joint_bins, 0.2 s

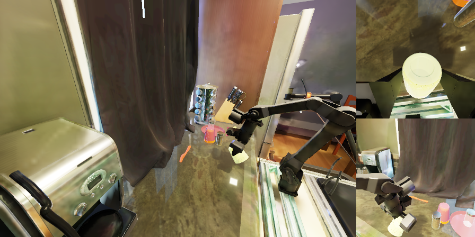R joints -18 74 48 -52 -6 -8, 236 -58 78, 23 3 -97, -16 -99 -7, 64. Camera 214 616 523, 45 -80 -39, -87 -49 0

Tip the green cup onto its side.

142 168 160 90 135 135 174
